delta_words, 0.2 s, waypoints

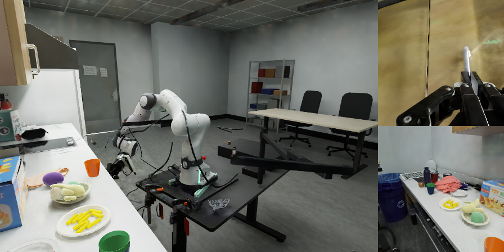R -517 620 1259, -23 24 -94, -27 -95 -18, 8. Camera 707, 0 22 98, 100 0 0

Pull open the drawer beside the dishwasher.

R right 7 down 1 away 1 tipaway 0 close 8
